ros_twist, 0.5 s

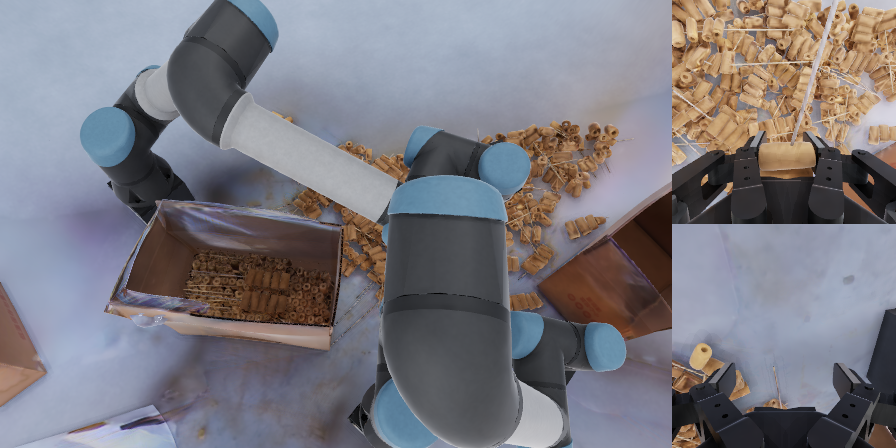R 239 -490 102, -14 32 -94, -98 6 17, 85. L 443 -277 254, 34 4 -94, 79 -56 26, 35. Camera -98 -337 1107, 31 28 -91, 67 -74 0

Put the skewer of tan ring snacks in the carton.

right_twist: {linear: {x: -0.001, y: 0.001, z: -0.001}, angular: {x: 0.00, y: 0.01, z: 0.00}}
right_gripper: {position: 0.085}
left_twist: {linear: {x: -0.121, y: 0.008, z: 0.053}, angular: {x: -0.12, y: 0.08, z: 0.24}}
left_gripper: {position: 0.035}
